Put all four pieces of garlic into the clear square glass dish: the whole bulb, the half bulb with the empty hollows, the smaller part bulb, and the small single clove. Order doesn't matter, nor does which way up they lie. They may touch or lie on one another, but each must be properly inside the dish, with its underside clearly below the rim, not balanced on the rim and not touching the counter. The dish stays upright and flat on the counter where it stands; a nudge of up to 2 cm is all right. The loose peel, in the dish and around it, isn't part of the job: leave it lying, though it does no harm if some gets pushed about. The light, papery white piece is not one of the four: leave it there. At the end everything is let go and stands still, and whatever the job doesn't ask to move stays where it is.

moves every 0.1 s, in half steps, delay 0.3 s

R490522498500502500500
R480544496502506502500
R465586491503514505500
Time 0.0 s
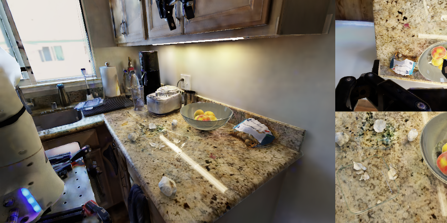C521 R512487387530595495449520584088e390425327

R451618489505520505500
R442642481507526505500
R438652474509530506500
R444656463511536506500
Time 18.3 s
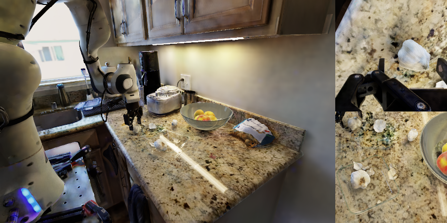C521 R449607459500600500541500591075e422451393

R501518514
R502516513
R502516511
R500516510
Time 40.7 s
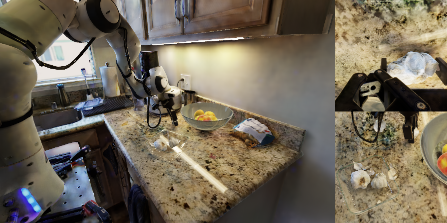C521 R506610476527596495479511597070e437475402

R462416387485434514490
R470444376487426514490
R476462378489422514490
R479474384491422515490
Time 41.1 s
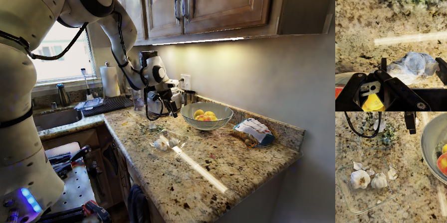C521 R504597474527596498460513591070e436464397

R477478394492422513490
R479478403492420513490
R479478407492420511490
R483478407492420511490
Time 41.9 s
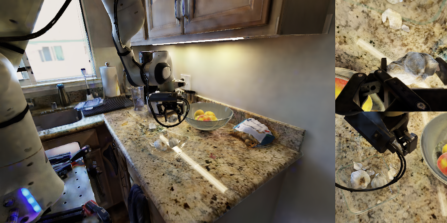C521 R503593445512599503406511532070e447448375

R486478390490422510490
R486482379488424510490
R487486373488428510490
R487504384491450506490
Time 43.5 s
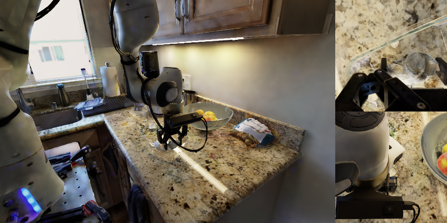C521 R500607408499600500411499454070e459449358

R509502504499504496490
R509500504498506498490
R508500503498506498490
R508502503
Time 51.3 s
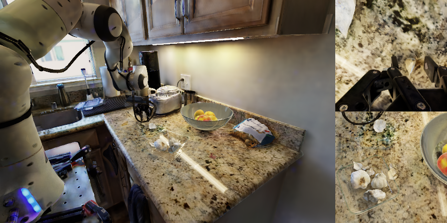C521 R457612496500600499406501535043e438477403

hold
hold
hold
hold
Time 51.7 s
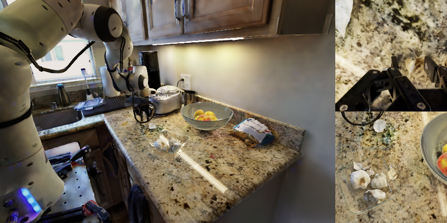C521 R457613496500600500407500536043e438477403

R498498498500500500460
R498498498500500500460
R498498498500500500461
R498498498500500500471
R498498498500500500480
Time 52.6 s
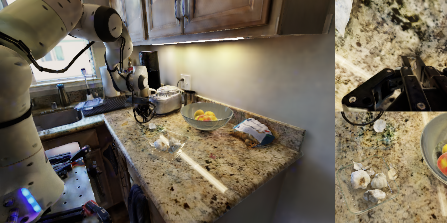C521 R457613497500600500407500536014e437477403

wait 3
R500480498
R500462498
R501426494
R500396490
R510384445496502501490
R522380402493504503490
R536410352493506503490
R544440317493508503490
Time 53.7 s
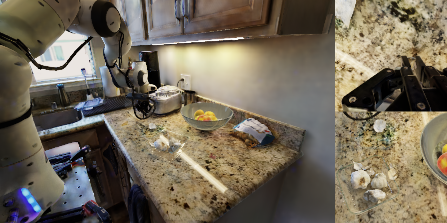C521 R458605498501600502407500536014e437472401

R545466301495508503490
R541480300499506504490
R540484306500506502490
R539482312502506502490
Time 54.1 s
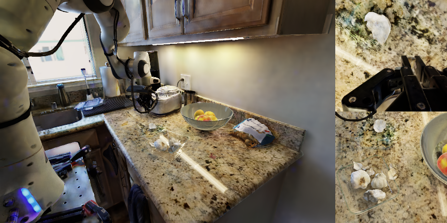C521 R466593481501600500409501542014e438457391

R540478318502508502490
R541476322502506500490
R541476331502506500490
R542478339502504498490
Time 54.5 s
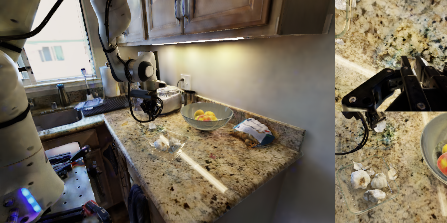C521 R475593453500600499413500549014e440446378

R539478353502502498490
R538480363502500498490
R535484376502500498490
R533490386
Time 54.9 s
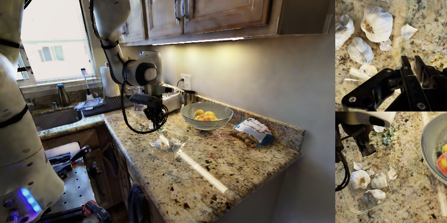C521 R483592427499600499416500555014e440439367

R530508404
R527524420
R519544453500494500490
R512562482500492500490
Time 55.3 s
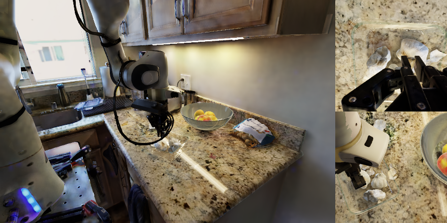C521 R488592407500600499418500558014e440436359

R508570503502492500490
R506574513502490500490
R509568518500490500490
R513560519500492500490
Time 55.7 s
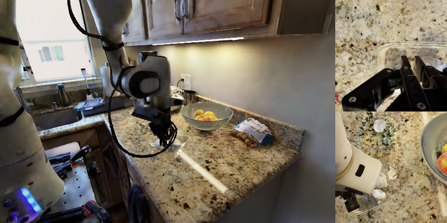C521 R490597397500600499419500559014e443437358

R515548519500492500490
R513542517500492500490
R513530517500494500490
R512522514500494500490
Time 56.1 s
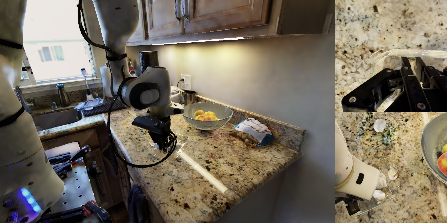C521 R490605397500600500419500558014e448442361

R510516514500494502490
R510514514500494500490
R510512514498494500490
R510512514498494500490
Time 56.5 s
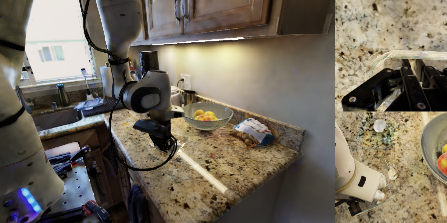C521 R490608397500600500418500558014e451444363

R510510514
R508508512
R505504507
hold
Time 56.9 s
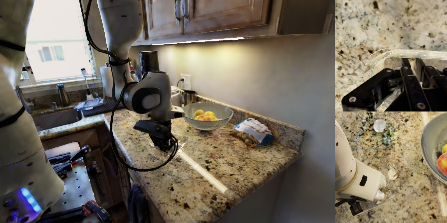C521 R491608398501600500417500556014e451445364

hold
R496496497
R496496497
R496496497
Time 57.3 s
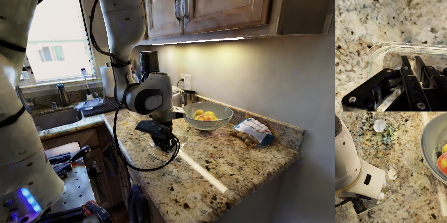C521 R492610399501600500417501556014e452446365

R498496498
R498496498
R500494498
R500494498
R500494500
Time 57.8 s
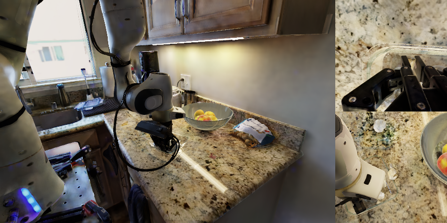C521 R491610399500600500417501556014e452446365

R500494500
R500496500
hold
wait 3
R496500497502500502516
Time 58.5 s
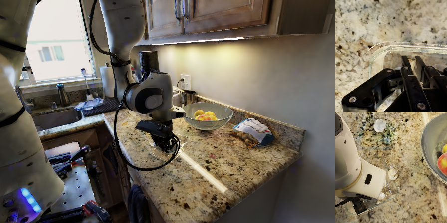C521 R492609399500600499417501556014e452446364

R496500497502500502516
R498500500502500500516
R498500500502500500508
hold
hold
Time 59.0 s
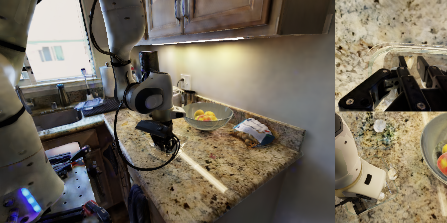C521 R492609399500600499417501556026e452446364

hold
hold
hold
hold
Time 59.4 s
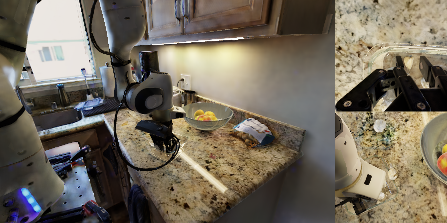C521 R491609399500600500417500556030e452446364

hold
R502482502
R502466502
R500436500
R498412498
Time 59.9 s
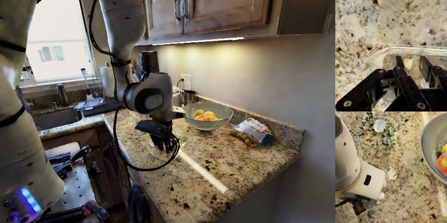C521 R491609399500600500417500556030e452445363

R486386487
R475366479
R457372470
R444386461
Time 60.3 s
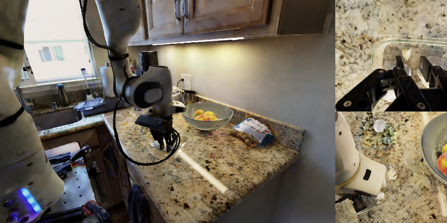C521 R492602400501600501417500556030e447441360

R444414461
R451436467
R468460478
R482478488
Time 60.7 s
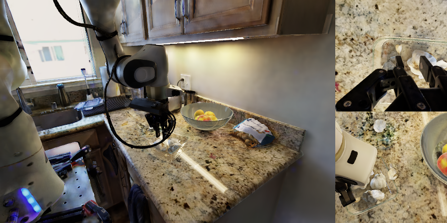C521 R488585397500600501417500556030e433431352

R492488497
R498496502
R499498504
R499498504
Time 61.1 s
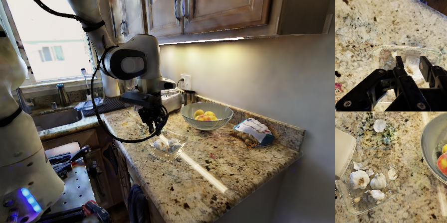C521 R483579393501600500417501555030e422426349

R501498504
R501496506
R503496507
R505496505
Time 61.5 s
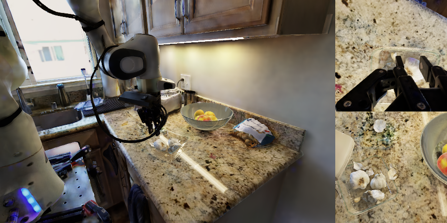C521 R482579393501600500417500556030e422426349

R503498505
hold
hold
hold
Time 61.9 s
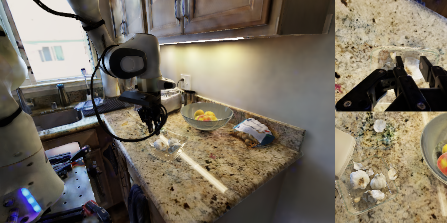C521 R483578394500600500417500556030e421426349

hold
hold
hold
hold
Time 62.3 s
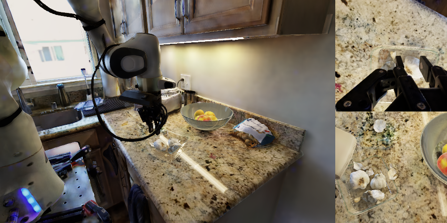C521 R483578394500600500417500556030e421426349

hold
hold
hold
hold
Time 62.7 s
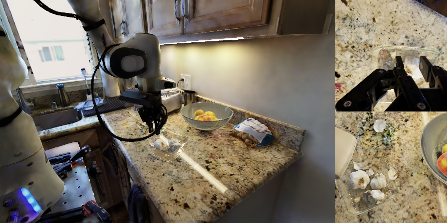C521 R483578394500600500417500556030e421426349

hold
hold
hold
hold
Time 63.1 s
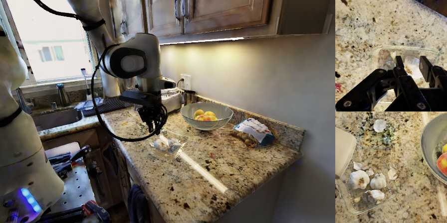C521 R483578394500600500417500556030e421426349

done
